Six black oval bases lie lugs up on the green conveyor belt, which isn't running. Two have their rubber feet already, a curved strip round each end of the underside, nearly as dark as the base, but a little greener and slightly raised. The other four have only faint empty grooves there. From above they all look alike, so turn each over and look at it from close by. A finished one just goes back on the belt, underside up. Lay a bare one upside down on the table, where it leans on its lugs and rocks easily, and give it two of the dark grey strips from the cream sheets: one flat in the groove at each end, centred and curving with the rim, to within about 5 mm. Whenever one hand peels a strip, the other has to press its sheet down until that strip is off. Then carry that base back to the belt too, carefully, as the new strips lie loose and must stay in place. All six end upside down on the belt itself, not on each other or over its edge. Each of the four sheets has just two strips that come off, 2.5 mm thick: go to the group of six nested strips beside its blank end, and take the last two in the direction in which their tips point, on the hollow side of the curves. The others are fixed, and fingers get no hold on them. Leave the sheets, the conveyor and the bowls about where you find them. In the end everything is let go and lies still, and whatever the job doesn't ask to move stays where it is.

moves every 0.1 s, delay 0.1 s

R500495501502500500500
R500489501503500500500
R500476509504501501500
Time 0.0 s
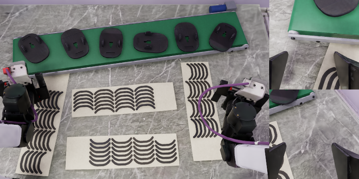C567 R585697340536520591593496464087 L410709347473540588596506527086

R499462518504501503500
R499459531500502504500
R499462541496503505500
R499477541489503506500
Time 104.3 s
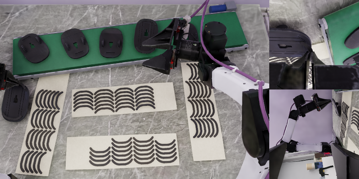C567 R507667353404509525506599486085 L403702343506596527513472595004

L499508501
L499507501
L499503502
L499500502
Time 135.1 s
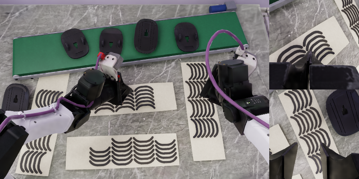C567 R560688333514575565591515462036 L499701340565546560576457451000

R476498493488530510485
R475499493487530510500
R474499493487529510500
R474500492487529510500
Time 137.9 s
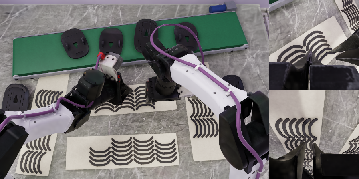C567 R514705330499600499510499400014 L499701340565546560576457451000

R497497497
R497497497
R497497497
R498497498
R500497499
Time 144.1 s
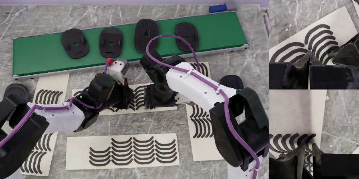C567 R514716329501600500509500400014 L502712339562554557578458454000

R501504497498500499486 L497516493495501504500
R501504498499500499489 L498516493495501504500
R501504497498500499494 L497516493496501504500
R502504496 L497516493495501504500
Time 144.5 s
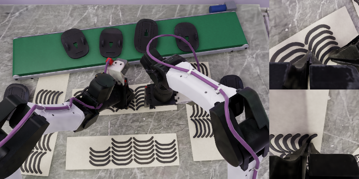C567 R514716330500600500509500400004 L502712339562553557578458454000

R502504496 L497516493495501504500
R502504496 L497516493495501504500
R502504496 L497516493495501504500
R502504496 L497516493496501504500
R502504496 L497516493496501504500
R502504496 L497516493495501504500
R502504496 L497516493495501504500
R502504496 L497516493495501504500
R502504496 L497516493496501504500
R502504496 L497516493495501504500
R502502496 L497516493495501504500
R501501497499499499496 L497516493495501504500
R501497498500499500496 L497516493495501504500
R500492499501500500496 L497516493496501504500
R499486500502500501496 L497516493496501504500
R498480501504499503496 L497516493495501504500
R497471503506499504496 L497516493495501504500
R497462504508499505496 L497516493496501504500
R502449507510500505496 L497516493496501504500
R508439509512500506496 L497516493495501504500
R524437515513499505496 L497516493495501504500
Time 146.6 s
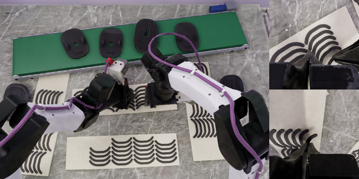C567 R514711329499600502509502400004 L502712339562553557578458454000

R538439521513499504496 L497516493495501504500
R547449524512499502496 L497516493495501504500
R548459522511499501496 L497516493495501504500
R543464519510497501496 L497516493495501504500
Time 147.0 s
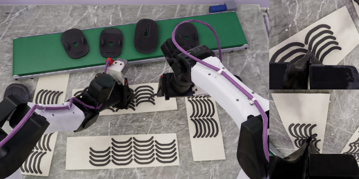C567 R525699333496600508506509401004 L502712339562553557578458454000

R531469515510496501496 L497516493495501504500
R532471515510496501496 L497516493496501504500
R533471516510496501496 L497516493496501504500
R539471518511497501496 L497516493495501504500
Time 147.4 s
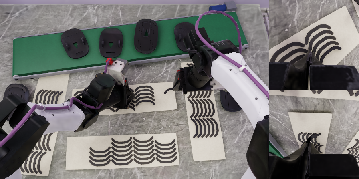C567 R537696337497599511507511401004 L502712339562553557578458454000

R533472517511497501496 L497516493495501504500
R532472517511497501496 L497516493495501504500
R532472518512496502496 L497516493495501504500
R538472520513496502496 L497516493495501504500
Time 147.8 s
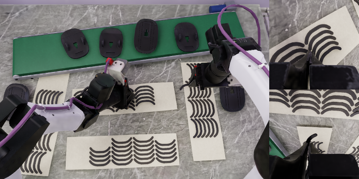C567 R549695339498599512506512401004 L502712339562553557578458454000

R532471520513497502496 L497516493495501504500
R532472522514496501496 L497516493495501504500
R531472525515496501496 L497516493495501504500
R536473528516496501496 L497516493495501504500
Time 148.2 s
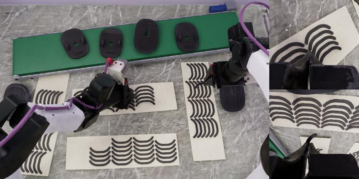C567 R561695341498599513506513401004 L502712339562553557578458454000

R532474528515497501496 L497516493496501504500
R533481528515497501496 L497516493496501504500
R532487529514496500496 L497516493495501504500
R535492529513496500496 L497516493495501504500
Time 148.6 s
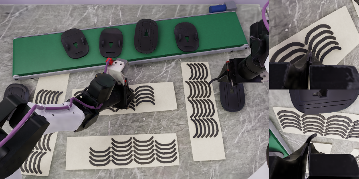C567 R572693343497598517506517402004 L502712339562553557578458454000

R529491527513497500496 L497516493495501504500
R524492526513497499496 L497516493495501504500
R518492525514496499496 L497516493495501504500
R517495524513496499496 L497516493495501504500
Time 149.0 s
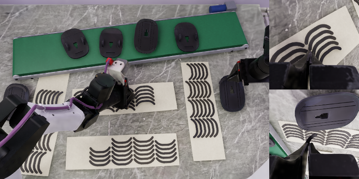C567 R581696346497598519506519402004 L502712339562553557578458454000

R516498522512497499496 L497516493495501504500
R513495519510498499496 L497516493495501504500
R508496516509498499496 L497516493495501504500
R504497514509498499496 L497516493495501504500
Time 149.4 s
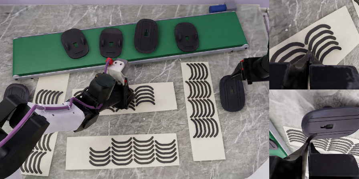C567 R585698349496597522507522403004 L502712339562553557578458454000

R504498513509499499496 L497516493496501504500
R504499512508499500496 L497516493496501504500
R505498512508499500496 L497516493495501504500
R505497513508499499496 L497516493495501504500
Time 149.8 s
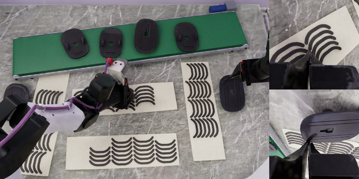C567 R585701349496597523508523403004 L502712339562553557578458454000

R504498512508499499496 L497516493495501504500
R504495512508499499496 L497516493495501504500
R504493512508499499496 L497516493495501504500
R503491512508499499497 L497516493495501504500
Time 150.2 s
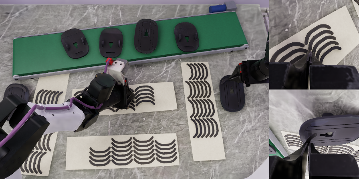C567 R585703349496597523508523403004 L502712339562553557578458454000

R503490511508499499496 L497516493495501504500
R503490511507499499497 L497516493495501504500
R503490510507499499497 L497516493495501504500
R503490508505500500497 L497516493495501504500
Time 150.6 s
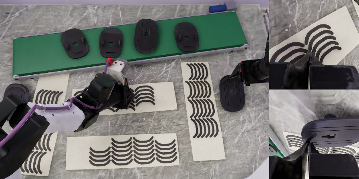C567 R585703350496597525509526404004 L502712339562553557578458454000

R502491505504500500497 L497516493495501504500
R501492503 L497516493496501504500
R500492502 L497516493496501504500
R500493501 L497516493495501504500
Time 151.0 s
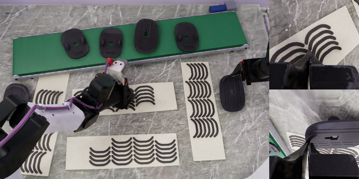C567 R586703352496596528509528404004 L502712339562553557578458454000

R500494501 L497516493495501504500
R500496501 L497516493495501504500
L497516493495501504500
L497516493495501504500
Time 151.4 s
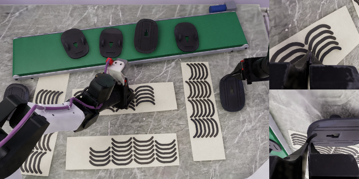C567 R586701352496596529509530405004 L502712339562553557578458454000

L497516493495501504500
R500501501 L497516493495501504500
R501502502500500499496 L497516493495501504500
R502504504 L497516493495501504500
R503506505 L497516493495501504500
R502508504 L497516493495501504500
R502511504499500499497 L497516493496501504500
R502512504 L497516493496501504500
R502513502 L497516493495501504500
R501513502 L497516493495501504500
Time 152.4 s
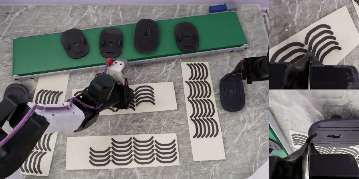C567 R586701352497595530509530405004 L502712339562553557578458454000

R501513502 L497516493495501504500
R501513501 L497516493495501504500
R501513501497501500497 L497516493495501504500
R501513501497500500497 L497516493495501504500
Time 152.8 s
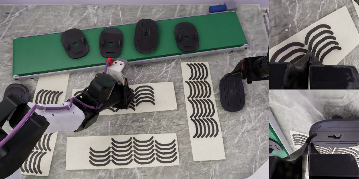C567 R586701353497595531509531405004 L502712339562553557578458454000

R501512500 L497516493496501504500
R501506501 L497516493495501504500
R501500502 L497516493495501504500
R501498501 L497516493495501504500
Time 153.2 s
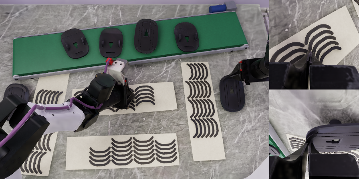C567 R586704352496596528509528404004 L502712339562553557578458454000

R501498501 L497516493495501504500
R501498501 L497516493495501504500
R501498501 L497516493495501504500
L497516493495501504500
L497516493495501504500
L497516493495501504500
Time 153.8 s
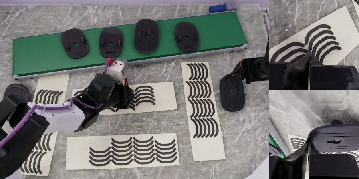C567 R587704353497596528509529405004 L502712339562553557578458454000

L497516493495501504500
R500500499500500500514 L497516493495501504500
R500500499500500500513 L497516493496501504500
R500500499500500500511 L497516493496501504500
L497516493495501504500
L497516493495501504500
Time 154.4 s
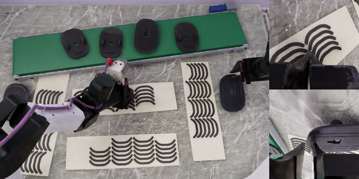C567 R587704353497596528509529405016 L502712339562553557578458454000

L497516493495501504500
R500499499 L497516493495501504500
R500497499 L497516493495501504500
R500492500502500499500 L497516493495501504500
R500486501504500499500 L497516493495501504500
R500475502507500498500 L497516493495501504500
R501465502509500498500 L497516493495501504500
R496457501511500497500 L497516493495501504500
R491455498510501497500 L497516493495501504500
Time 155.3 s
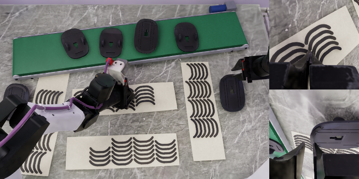C567 R587699354498594533509533406016 L502712339562553557578458454000

R478463492505501498500 L497516493495501504500
R465472487500501499500 L497516493496501504500
R466483487 L497516493495501504500
R463491485494502501500 L497516493495501504500
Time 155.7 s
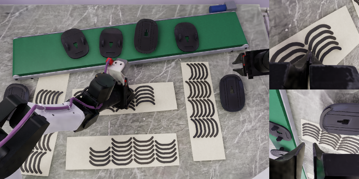C567 R583689353501592540512539409016 L502712339562553557578458454000

R465495484493503500500 L497516493495501504500
R460496482491504500500 L497516493495501504500
R466493486494503500500 L497516493496501504500
R467493486494504500500 L497516493495501504500
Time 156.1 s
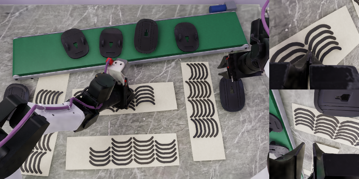C567 R569689349500595532514531406016 L502712339562553557578458454000

R468496485493505500500 L497516493495501504500
R461498483492505500500 L497516493495501504500
R466498486493504500500 L497516493495501504500
R467502485492505500500 L497516493495501504500
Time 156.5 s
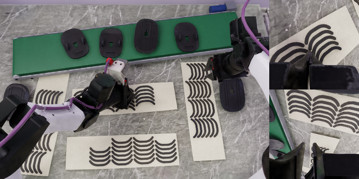C567 R558688346500596527514527405016 L502712339562553557578458454000

R467506484490505500500 L497516493495501504500
R461510482489505499500 L497516493496501504500
R466511484489504500500 L497516493496501504500
R467512483489505499500 L497516493495501504500
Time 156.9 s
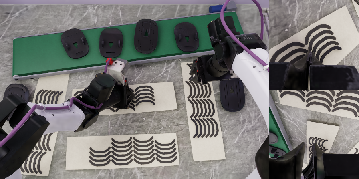C567 R546688343500598521514521403016 L502712339562553557578458454000

R468511483489505499500 L497516493495501504500
R463512482488505499500 L497516493495501504500
R467511482489504499500 L497516493495501504500
R468514482489504499500 L497516493495501504500
